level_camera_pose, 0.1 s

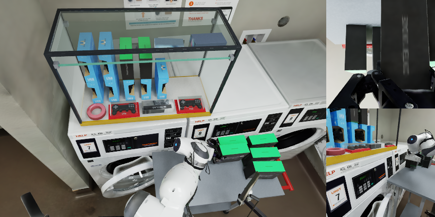R 415 1072 475, 85 52 14, -14 -3 99, 60. Camera 1028, 5 81 58, 100 -7 0
R604768369585552514486497599060

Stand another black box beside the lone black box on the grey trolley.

R609773365585552508491500600021
